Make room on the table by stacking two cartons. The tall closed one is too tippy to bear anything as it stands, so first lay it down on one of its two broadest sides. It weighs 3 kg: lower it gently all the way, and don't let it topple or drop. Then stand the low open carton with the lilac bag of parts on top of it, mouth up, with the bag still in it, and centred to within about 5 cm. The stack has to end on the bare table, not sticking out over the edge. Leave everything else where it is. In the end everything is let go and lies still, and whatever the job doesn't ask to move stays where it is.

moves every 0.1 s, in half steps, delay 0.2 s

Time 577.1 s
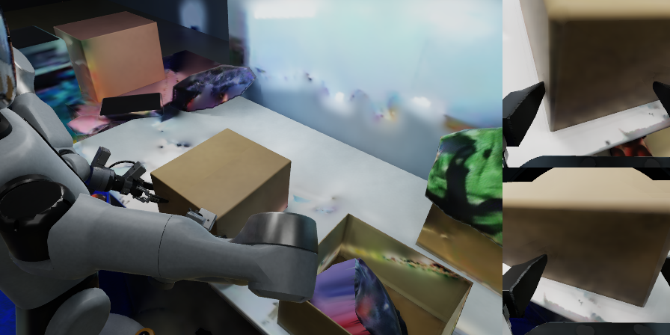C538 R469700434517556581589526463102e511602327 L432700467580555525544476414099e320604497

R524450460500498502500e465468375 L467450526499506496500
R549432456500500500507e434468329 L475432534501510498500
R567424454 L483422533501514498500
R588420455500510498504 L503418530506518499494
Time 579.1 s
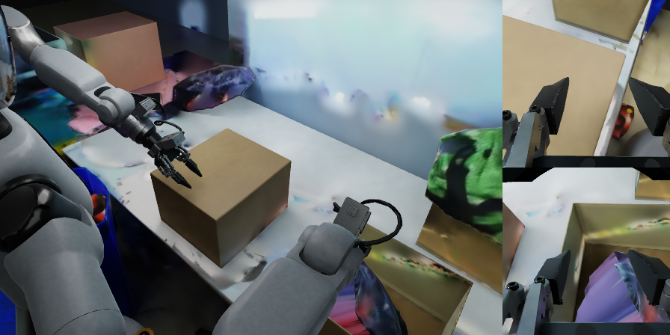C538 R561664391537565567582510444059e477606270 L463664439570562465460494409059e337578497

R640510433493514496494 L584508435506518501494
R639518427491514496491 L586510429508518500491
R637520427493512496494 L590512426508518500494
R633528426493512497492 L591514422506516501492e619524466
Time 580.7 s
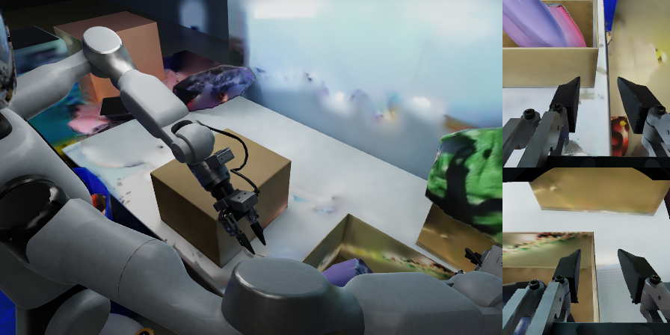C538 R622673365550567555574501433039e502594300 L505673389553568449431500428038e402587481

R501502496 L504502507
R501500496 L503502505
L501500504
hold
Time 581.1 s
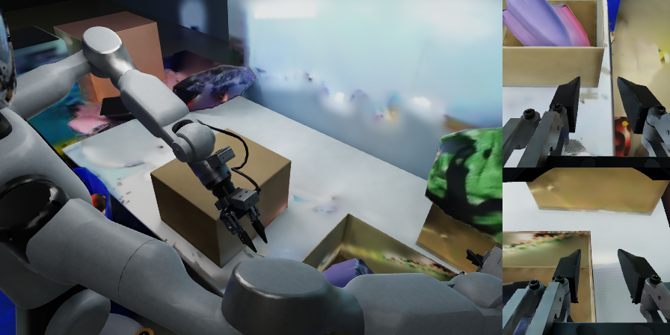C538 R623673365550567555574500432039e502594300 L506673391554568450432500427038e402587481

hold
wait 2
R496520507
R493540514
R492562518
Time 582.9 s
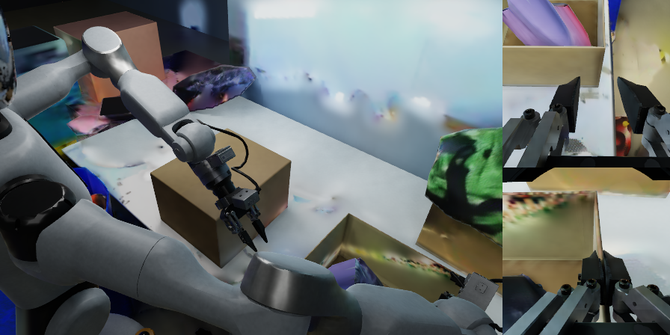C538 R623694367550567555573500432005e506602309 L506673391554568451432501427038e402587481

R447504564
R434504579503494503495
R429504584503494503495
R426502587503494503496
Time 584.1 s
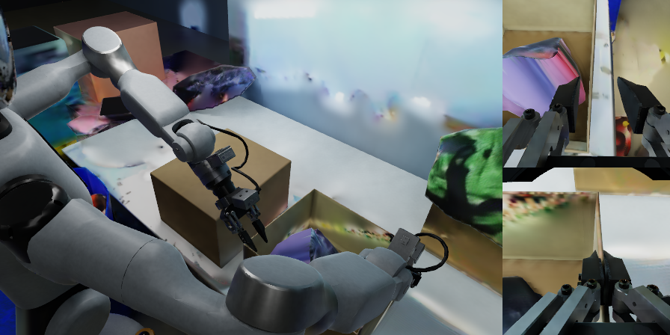C538 R599694393552567553572499431004e503596301 L506673391554568451432501427038e402587481

R489500515
R489500515
R489500515
R489500515
R492500510
R497500505
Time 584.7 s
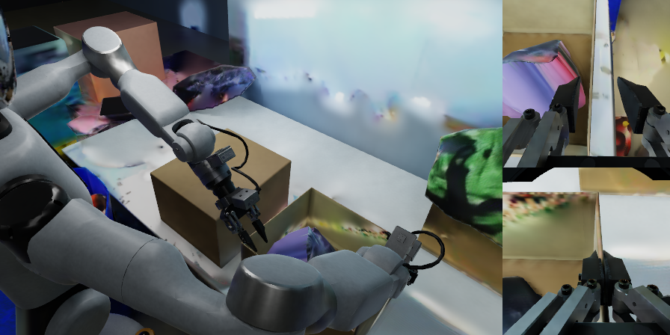C538 R598694395551567554573500432004e503595302 L506673391554568451432501427038e402587481

hold
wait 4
L501522506500504500500
L501542512500506500500
L499562513
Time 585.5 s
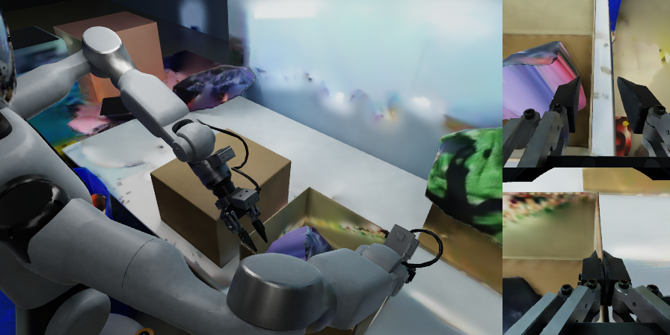C538 R597694396550567554574500432004e503595302 L506673391554568450431501427038e402588481

L497566507e500570510
L498566500e500578508
L502558500
L506538499500500500489
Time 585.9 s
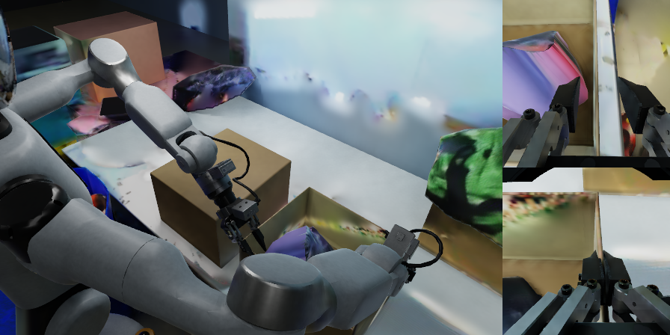C538 R597694396550567554574500432004e503595302 L505685393552568449430501429038e403596482

L505530497500502500489
L503516497500500500465e498532500
L502510500500500500470e495530503
L501502498498500500483
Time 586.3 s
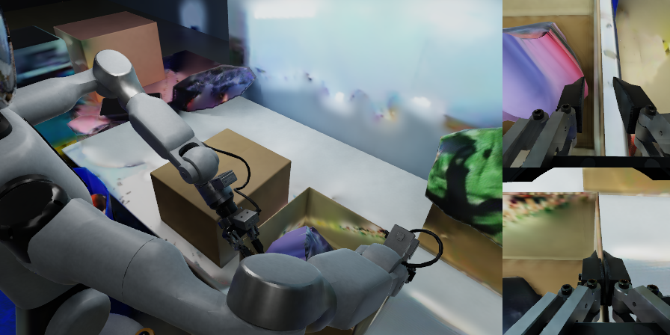C538 R597694396550567554574500432004e503595302 L506693393552568449430501429024e403603482

L504502501
R500478498 L504482501
R500458498 L504460501
R504430501 L506430501
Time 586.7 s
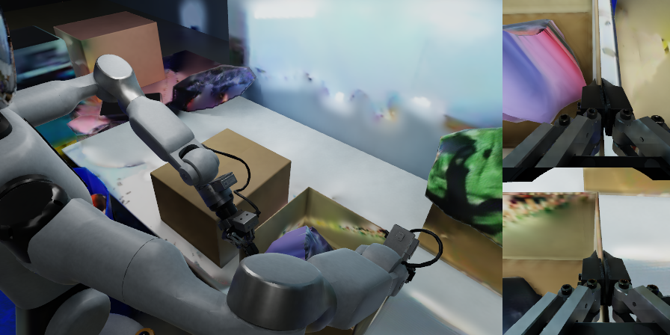C538 R597694396550568554574500432004e503595301 L505693393551569449429500429004e403605482

R509410504 L513412503
R511390504503502495496 L515394505
R509382502 L513384503
R509368504505500495496 L513370503
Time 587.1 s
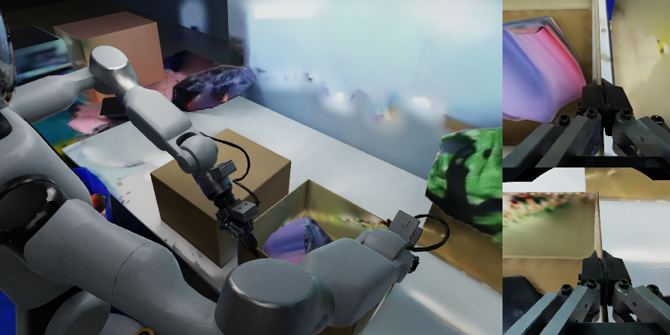C538 R596683396549569554574500433005e500593297 L504682392550570449429499429004e401599483

R511360504505500497496 L513364503501498494497
R508358506 L512360506501498494497
R506356507 L509360510e473402490
R489364523 L492368527e454392494
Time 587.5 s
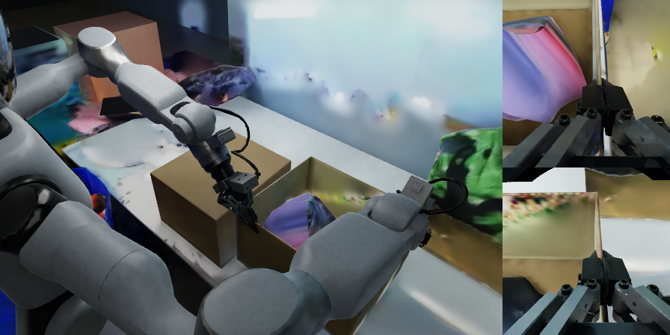C538 R595660396548569554574501433005e497591291 L504659392550570449429499429004e397586484

R474370539503502495496 L479376542501498494497
R452398558 L456404559
R440420567 L442422569e399432515
R426454579 L430450580e388434512
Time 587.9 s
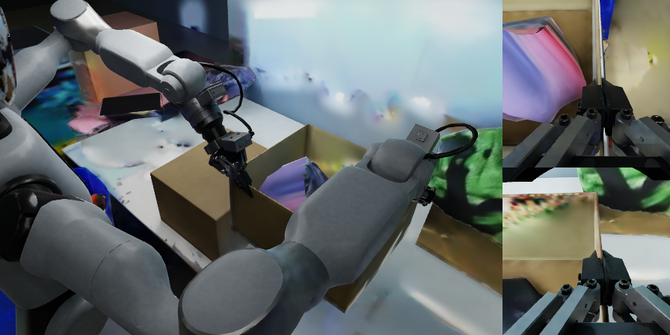C538 R591636402549568555574501432005e496583292 L499635399551569449430500429004e387569485

R423466586501498496496 L427464585
R420480588e499436539 L423482586
R420490588e500426551 L423490584e385486510
R419498584499498496496 L422496582500498498497e387484501
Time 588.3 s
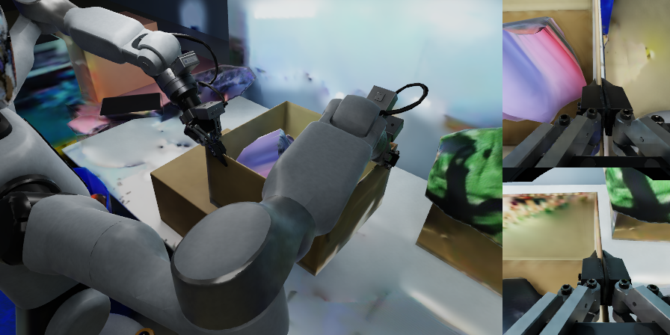C538 R575628419549568555574501433005e496573297 L484628415552569449430500429004e365561489

R419500586 L423500584
R420502588 L423500584
R420498590500498498496 L423500584499496496497
R420496590e501454582 L423498584e397518489
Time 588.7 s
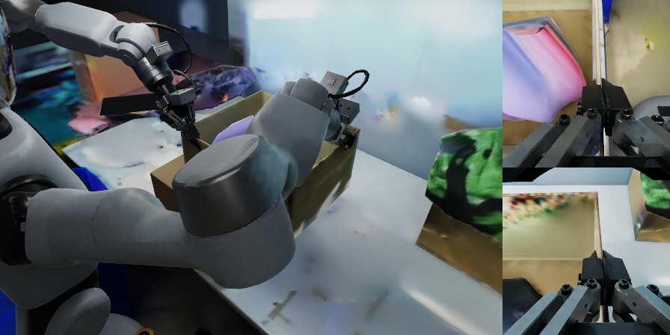C538 R558629437549568555574501433005e497561310 L466629433552569450430500428004e342561490

R424498589e497460585 L425500585e404518483
R429496584 L431498582
R434496579 L436498577
R444492570503498497496 L446494568
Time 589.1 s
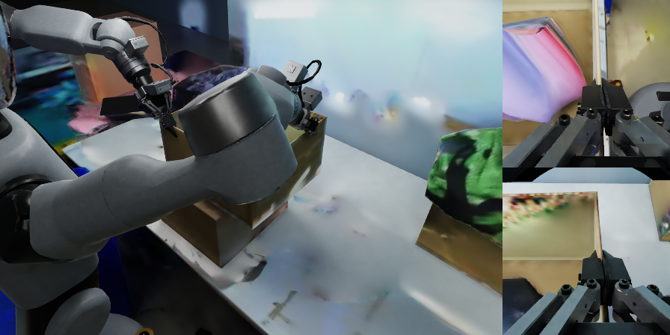C538 R540632455548568555575500434005e497553327 L449631450552569450431500427004e321567489

R451490565 L454492560
R463488554 L465490551501498496497
R470486546e507512537 L471490544
R487486525e510516516 L489490525
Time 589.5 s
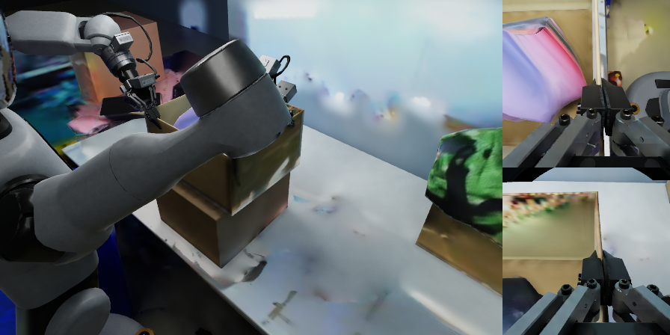C538 R527633468547568556576500435005e496550341 L437632462552569450431499427004e309574487

R501486512 L503488512
R507482504 L508486506
R507482504 L508488506
R507482504 L507488504
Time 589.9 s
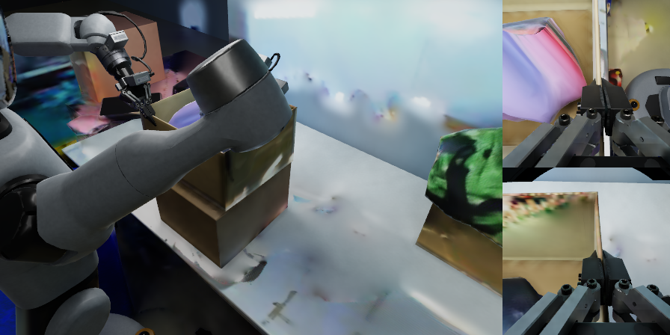C538 R524634472548568556576500435005e497551345 L433633466553569450432499427004e305576486

R505486505 L507488504
R505490503 L507490503
R504494501 L505492503
L502494501
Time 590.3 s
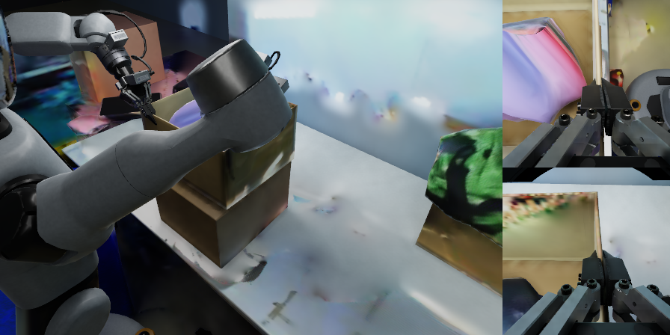C538 R524632473548567556576500435005e497551345 L433632466553569450432500427004e305576486

L502496501
hold
hold
hold
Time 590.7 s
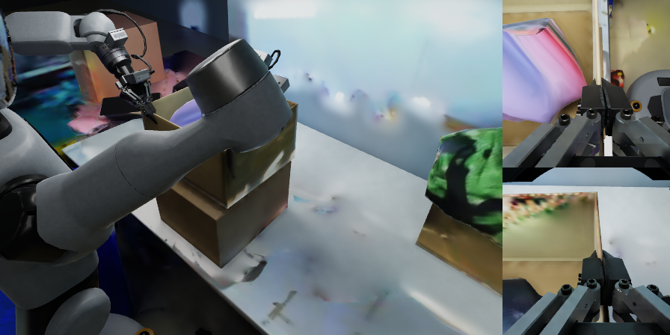C538 R525632473548567556576500435005e497551345 L434631467554568450432501427004e305576486

hold
R500510500 L499510504
R499520502 L499520506
R497534503 L497532507
R495540503 L496536507
R495538503e515528513 L496534507
R496536501e516530509 L495532505
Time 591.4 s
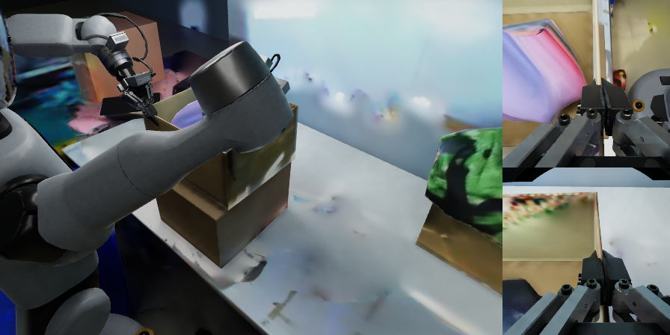C538 R525634474549566557575501434005e498553346 L434634468554568451432502427004e306577486

R496530499 L497528503
R498524499 L498524500
R497516497498502500534 L496518499499500502535
R495512497496500501534 L496514499499500502535
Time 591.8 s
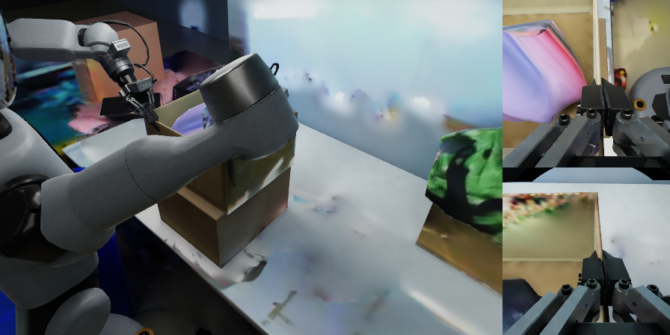C538 R525639475549566557576501435005e500556348 L434639469554568451432502427004e306578487

R495512497496500501527 L491514498499500504527
R501512494498502500509 L490516494499500506509
R503510493 L490516494
R502512491 L490516492
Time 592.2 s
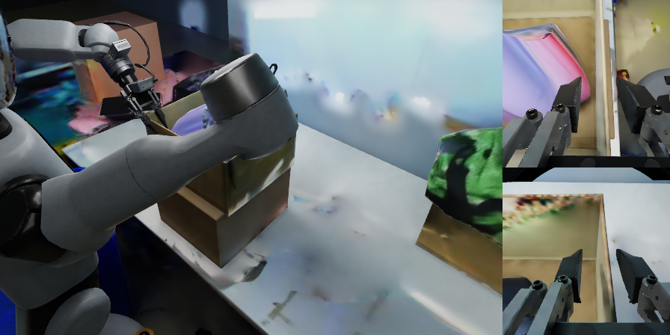C538 R524640475549566557576501435036e500556348 L435639469556567451432503427036e306578487

R501512494 L490514492
R501510496 L493510496
R501506496 L496504499
hold
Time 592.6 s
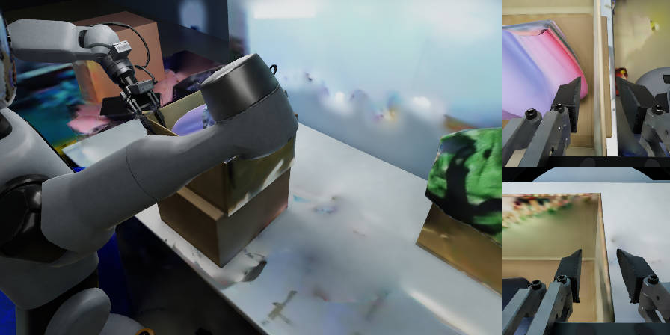C538 R524640475549566556575500434037e500557348 L434640469554568451432501427037e306578487

hold
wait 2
R503470497 L496470501
R504440493 L493442504
R519416483 L481422517
